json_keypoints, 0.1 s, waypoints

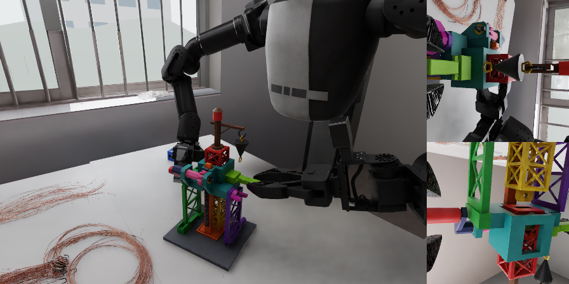R 420 -100 155, 59 77 22, -25 -9 97, 45. L 332 99 178, 35 -90 -26, -93 -37 0, 37. Camera 712 435 479, -57 -73 -38, -79 61 1
{"right": {"points": [348.2, -192.8, 128.3, 427.5, -97.2, 123.7, 411.6, -103.0, 186.3]}, "left": {"points": [289.4, 206.4, 209.7, 305.4, 88.3, 178.1, 358.3, 109.2, 177.9]}}

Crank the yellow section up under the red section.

{"right": {"points": [361.1, -178.7, 131.3, 440.1, -83.4, 129.6, 424.9, -88.9, 187.8]}, "left": {"points": [293.7, 192.9, 206.9, 312.9, 75.4, 176.7, 361.7, 95.1, 176.7]}}
